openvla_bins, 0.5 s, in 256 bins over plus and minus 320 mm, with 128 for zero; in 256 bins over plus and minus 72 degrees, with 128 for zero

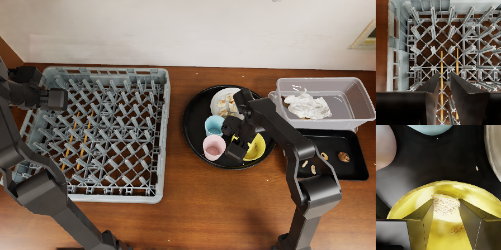R 197 70 836, 1 46 89, 55 -74 38, 30. L -434 -67 712, 0 7 100, 100 3 -1, 13. Camera 805, -1 -44 -90

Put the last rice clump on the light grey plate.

128 113 99 128 128 128 75 128 128 128 128 128 128 40
